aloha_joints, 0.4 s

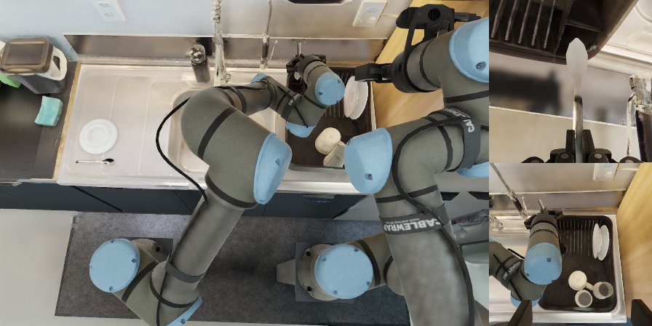R joints -73 -55 -112 -77 84 16, 380 -315 598, 46 1 -89, 0 -100 -1, 88. L joints -125 -142 -85 -3 124 -219, 681 -201 239, 75 16 -64, -26 96 -7, 9. Camera -13 -42 1204, 31 2 -95, 3 -100 -1
[-2.182, -2.472, -1.477, -0.051, 2.172, -3.821, 0.10, -1.265, -0.967, -1.951, -1.352, 1.465, 0.276, 1.00]

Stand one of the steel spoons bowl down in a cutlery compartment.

[-2.184, -2.511, -1.477, -0.015, 2.173, -3.823, 0.00, -1.265, -0.967, -1.951, -1.352, 1.465, 0.276, 1.00]
